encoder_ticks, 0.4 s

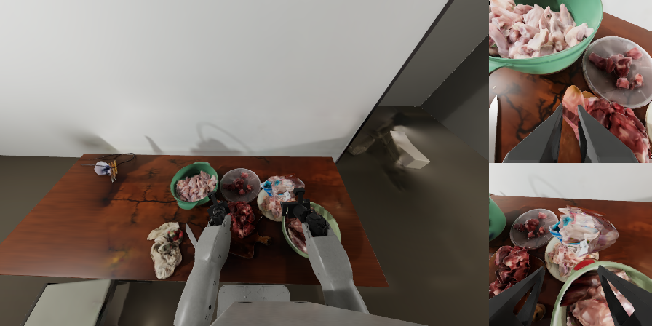R joints 18 -5 5 110 -4 -42 4, 498 -164 199, 75 17 -64, 16 -98 -7, 89. L joints -11 3 -9 -95 34 32 -40, 516 210 110, 62 23 -75, 42 -90 7, 21. Torso joints -105. Base. Camera 160 59 922, 63 1 -77, 0 -100 -1
2251,1996,2104,3299,2003,1574,2096,89,1925,2085,1944,962,2438,2407,1590,21,-105,0,0,2048

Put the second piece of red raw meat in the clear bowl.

2303,1997,2158,3321,1990,1576,2119,89,1973,2127,1894,979,2408,2409,1648,15,-105,0,0,2048
